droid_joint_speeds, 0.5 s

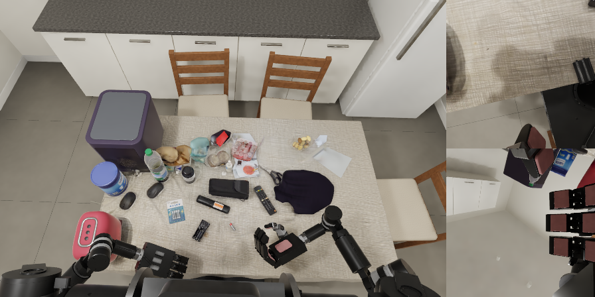R joints 123 -62 -134 -62 -52 -99 -52, 299 -191 206, 39 83 -41, -47 56 68, 44, tips -25 92 159, -30 137 164, -37 157 139, -34 178 114. L joints 75 54 123 118 93 77 59, 116 287 110, -81 -1 -59, -50 55 67, 110, tips -31 -93 163, 38 -210 206, 36 -234 180, 34 -253 149. Camera 79 -17 1371, 47 1 -88, 3 -100 0

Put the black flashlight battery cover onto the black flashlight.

[0.00, 0.00, 0.00, 0.00, 0.00, 0.00, 0.00, 0.63, 0.000, 0.000, 0.000, 0.000, 0.000, 0.000, 0.000, 0.000, 0.000, 0.000, 0.000, 0.000, 0.10, -0.01, 0.01, -0.08, 0.07, -0.14, 0.06, 0.10, 0.000, 0.000, 0.000, 0.000, 0.000, 0.000, 0.000, 0.000, 0.000, 0.000, 0.000, 0.000]
